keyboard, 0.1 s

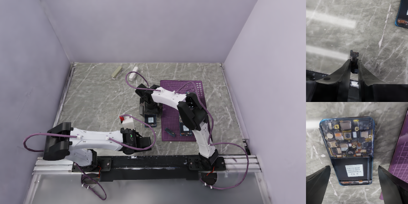R 11 932 473, 3 98 19, 100 -2 -2, 84. L -104 860 299, -16 72 67, 97 1 22, 14. Camera 954, 2 85 52, 100 -3 0

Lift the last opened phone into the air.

R> a1 f1 w2 k4 L> x14
